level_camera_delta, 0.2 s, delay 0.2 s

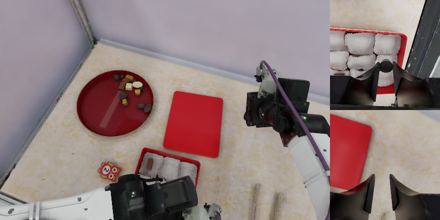R 277 614 301, -5 76 65, 100 0 8, 32. L 12 634 0, 44 87 -21, -18 -14 -97, 28. Camera 750, 0 89 46, 100 0 0

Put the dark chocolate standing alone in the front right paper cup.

R500500500500500500501 L514543492500502493472
